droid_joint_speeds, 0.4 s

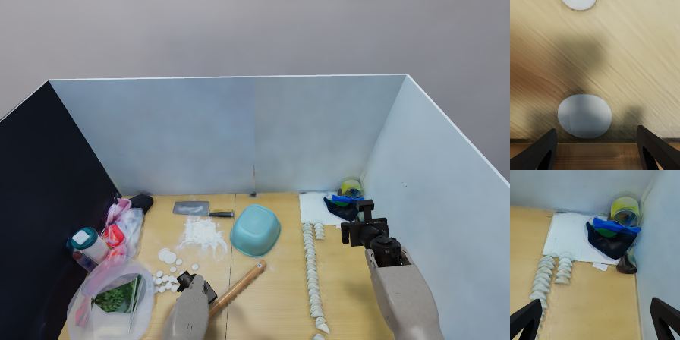R joints 6 -8 1 98 1 -41 0, 594 -276 288, 78 -7 -62, 3 -99 14, 89. L joints -5 1 2 -75 62 43 -55, 423 256 36, 7 6 -100, 67 -74 1, 63. Torso joints -42. Base. Camera 157 61 1015, 68 0 -73, 0 -100 0

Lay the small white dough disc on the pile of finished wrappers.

[0.00, 0.00, 0.00, 0.00, 0.00, 0.00, 0.00, 0.01, 0.00, 0.03, -0.01, 0.08, -0.02, -0.05, 0.07, 0.29, 0.000, 0.000, 0.000, 0.000]
